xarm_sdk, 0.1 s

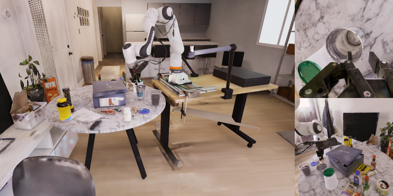R 420 122 175, -28 -22 -93, 72 60 -36, 35. Camera 779 1530 635, -28 -88 -39, -95 30 0
arm.set_servo_cartesian([419.6, 121.6, 174.6, -159.0, -0.4, 129.7])
arm.set_gripper_position(338)

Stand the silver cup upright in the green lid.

arm.set_servo_cartesian([425.1, 121.9, 170.7, -158.1, 0.0, 129.3])
arm.set_gripper_position(335)
